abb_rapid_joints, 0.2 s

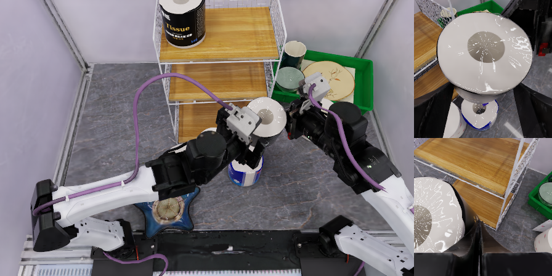R joints 30 51 59 -21 -2 2, 269 -138 329, 82 52 -22, 53 -85 -4, 0. L joints -70 75 66 0 -26 -1, 213 -66 326, 71 -69 -15, -70 -71 -4, 76. Camera -155 24 956, 49 3 -87, 0 -100 -3
T_ROB_R: MoveAbsJ [29.5,50.8,58.6,-20.9,-1.7,1.5], vmax, fine, tool0;
T_ROB_R: g_MoveTo 0.0;
T_ROB_L: MoveAbsJ [-70.4,74.9,65.9,-0.1,-25.7,-1.3], vmax, fine, tool0;
T_ROB_L: g_MoveTo 76.4;

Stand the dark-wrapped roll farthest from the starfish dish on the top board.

T_ROB_R: MoveAbsJ [41.0,60.2,74.3,-22.0,12.4,4.4], vmax, fine, tool0;
T_ROB_L: MoveAbsJ [-61.4,71.3,77.5,-10.1,-4.3,0.7], vmax, fine, tool0;
T_ROB_L: g_MoveTo 76.1;
